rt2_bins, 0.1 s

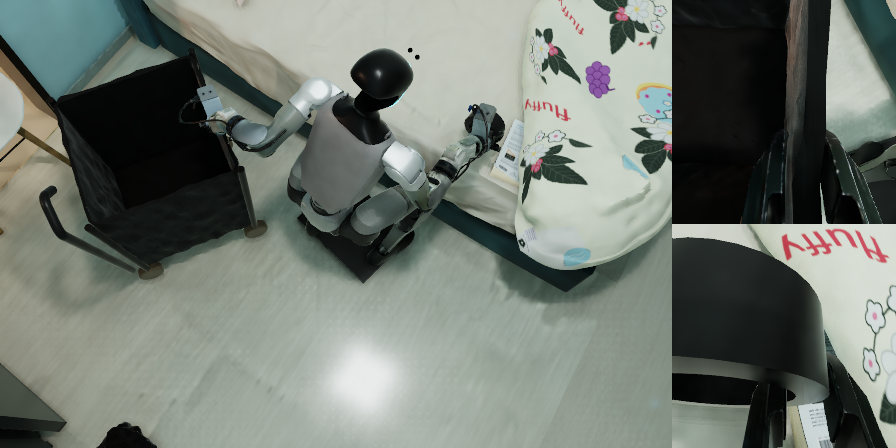R 388 -193 543, 89 -8 -45, 12 -91 41, 19. L -181 409 543, 19 50 -84, 94 -34 0, 17. Camera -557 -491 2068, 25 26 -93, 72 -70 -1

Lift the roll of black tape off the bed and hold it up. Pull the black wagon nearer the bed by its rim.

0 128 130 130 128 128 131 255 132 132 128 128 128 132 255
